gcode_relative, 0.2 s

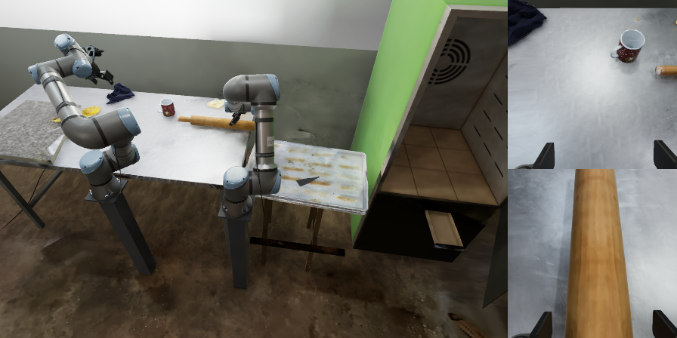R 634 -191 56, 1 59 -81, 100 -1 1, 88. L 375 408 413, 47 -3 -88, 0 -100 3, 88. Camera -925 -577 1210, 70 11 -71, 15 -99 0

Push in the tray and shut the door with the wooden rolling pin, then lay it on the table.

T1 G91 G1 X0.0 Y3.8 Z-10.6
